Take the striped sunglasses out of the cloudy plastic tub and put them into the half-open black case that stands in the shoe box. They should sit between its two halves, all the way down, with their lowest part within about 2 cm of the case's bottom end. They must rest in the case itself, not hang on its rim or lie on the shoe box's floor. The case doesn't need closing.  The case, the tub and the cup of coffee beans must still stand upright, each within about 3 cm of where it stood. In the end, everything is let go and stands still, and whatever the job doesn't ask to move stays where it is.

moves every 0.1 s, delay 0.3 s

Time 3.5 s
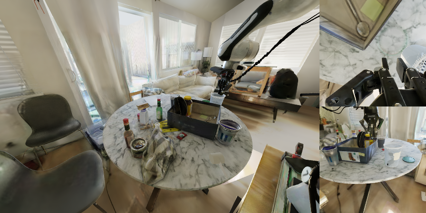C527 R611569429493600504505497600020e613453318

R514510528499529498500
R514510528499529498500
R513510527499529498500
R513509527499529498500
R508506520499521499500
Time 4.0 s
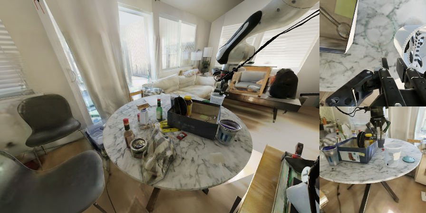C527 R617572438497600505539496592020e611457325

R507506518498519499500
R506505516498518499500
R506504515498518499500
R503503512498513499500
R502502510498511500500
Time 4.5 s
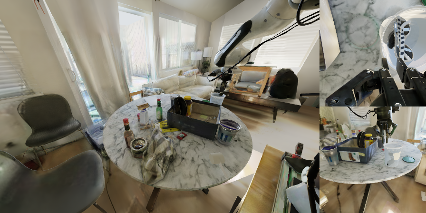C527 R622576445502600506564494577020e608462332

R501502509498511500500
R502502509498511500500
R503502509498511500500
R502502509498510500500
R502502508498510500500
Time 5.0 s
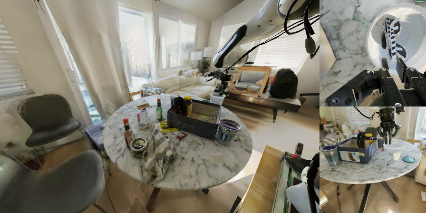C527 R625577449504600505576493565020e607465336

R500501506498507500500
R499500504499505500500
R498499503499503501500
R497498502
R497498501
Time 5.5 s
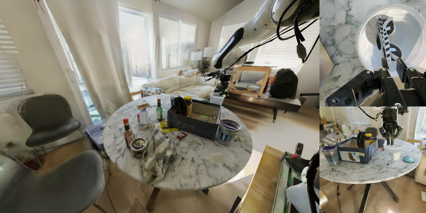C527 R626578451505600505581493558020e606467338

R497499501
R498499501
hold
hold
hold
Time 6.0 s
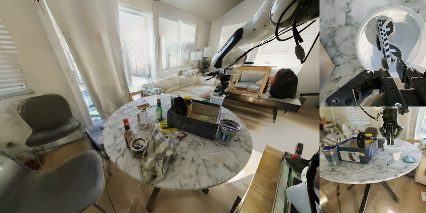C527 R626578451505600504582494557020e606468338

hold
hold
hold
hold
R501505499500497500500
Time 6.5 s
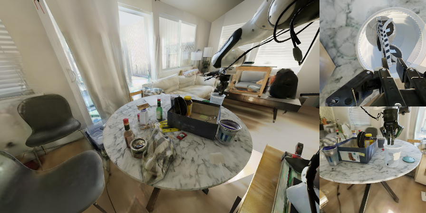C527 R626578452505600504582494556020e605469339

R502510499500494500500
R503515499500493500500
R503518500500492500500
R503518501501493500500
R503516502502494500500
R502514503502495501500
R501513502502496501500
R501511502502497502500
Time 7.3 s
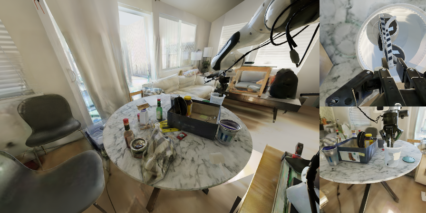C527 R627583451506600502580494560020e604470341

R501510502502497502500
R502510502502497502500
R502508502502497501500
R502506503502497501500
R501504503503497501500
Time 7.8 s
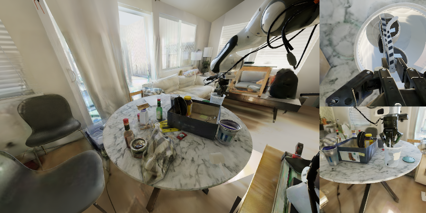C527 R626586451506600502579494561020e604472342

R501503503503497501500
R501502502502497502500
R500502501502497502500
R501502500502498501500
hold
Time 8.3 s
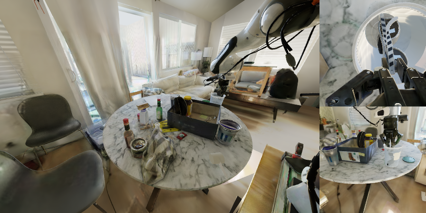C527 R627587451506600502579494561020e604472342

R499500498
R498498498
R498497498
R499496498
R500497498
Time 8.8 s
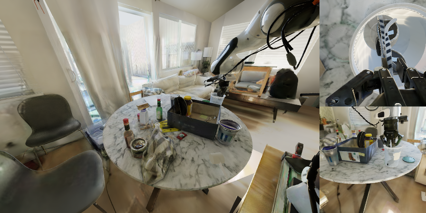C527 R627589452505600504578493563020e605472343

R500498498
hold
hold
hold
hold
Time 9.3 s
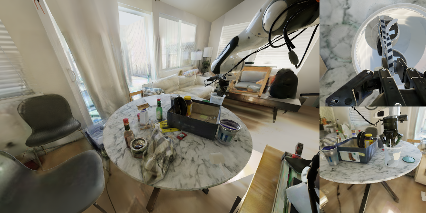C527 R627588452505600504578494562020e605472342

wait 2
R501501501500499500480
R501501501500499500480
R501501501500500500483
R501501501500500500492
R501501501500500500493
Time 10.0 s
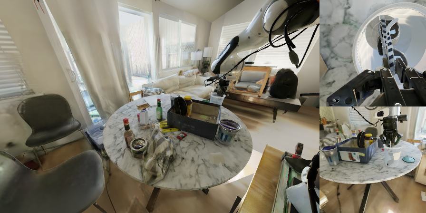C527 R627588451505600504578494563008e605471342

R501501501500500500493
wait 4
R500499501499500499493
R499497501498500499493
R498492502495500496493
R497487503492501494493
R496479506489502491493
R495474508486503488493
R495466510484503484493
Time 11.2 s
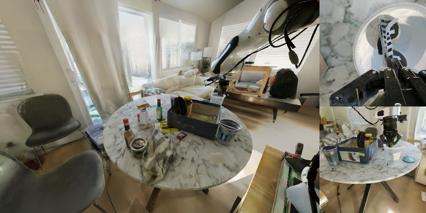C527 R627587451505600502577495564008e605472342

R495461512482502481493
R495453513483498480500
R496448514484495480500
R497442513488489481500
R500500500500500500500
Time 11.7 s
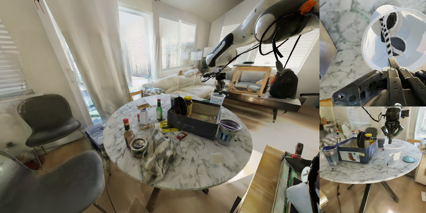C527 R624575451516597484576498565000e603477346

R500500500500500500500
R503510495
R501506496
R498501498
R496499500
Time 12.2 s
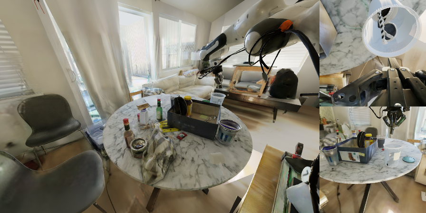C527 R623564453528593476572497570001e601484351

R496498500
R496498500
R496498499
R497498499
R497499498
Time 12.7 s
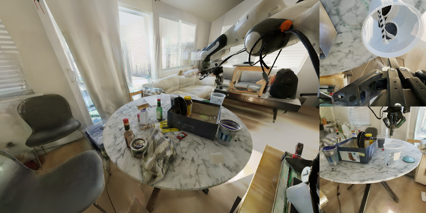C527 R624566452527593476572497569001e602484351

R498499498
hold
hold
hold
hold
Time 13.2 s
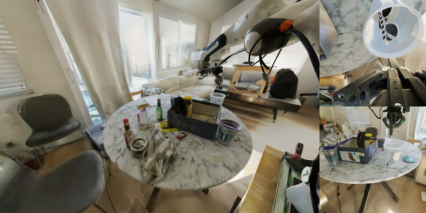C527 R623565452527593476572497569001e601484350

hold
hold
hold
R500504500501499501520
R500508500502497502520
R500517498505493505517
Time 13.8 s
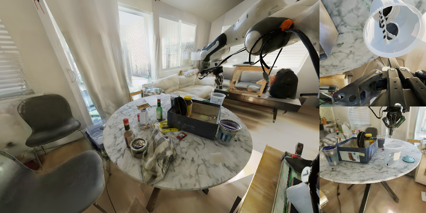C527 R623565452526593476573497569001e601483350

R499522495506490507508
R498520492505491507500
R497517489504491507500
R496514490504492507500
R495512492504492506500
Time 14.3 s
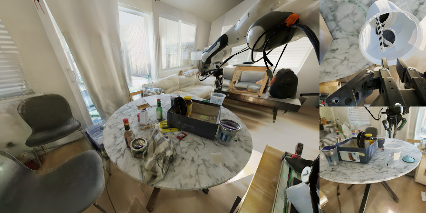C527 R624570454525595483568495573020e601480348

R496510492503493505500
R496509493503494505500
R496507495502495504500
R496506496502495504500
R496507497502495504500
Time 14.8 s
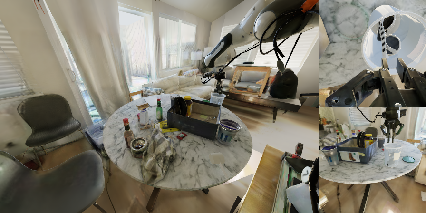C527 R625576452520597490562495578020e601475344

R496506497502495504500
R497504498501496503500
R497501498500497502500
R497499500
R497498501
